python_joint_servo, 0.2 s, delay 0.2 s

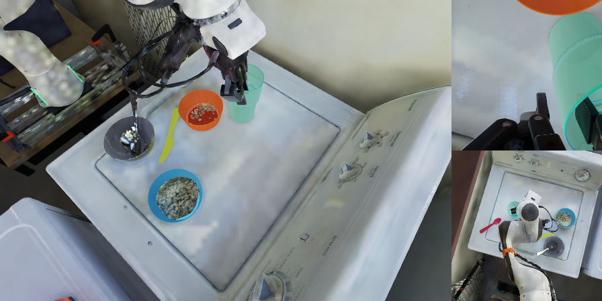R joints 9 17 11 -98 1 131 -12, 664 244 135, 21 16 -96, -50 87 4, 28. Camera 868 -42 544, -30 34 -89, 75 66 -1
arm.servo_j([0.155, 0.305, 0.196, -1.717, 0.022, 2.284, -0.208])
arm.gripper.move(0.028)

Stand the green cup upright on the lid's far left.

arm.servo_j([0.155, 0.297, 0.196, -1.722, 0.024, 2.282, -0.208])
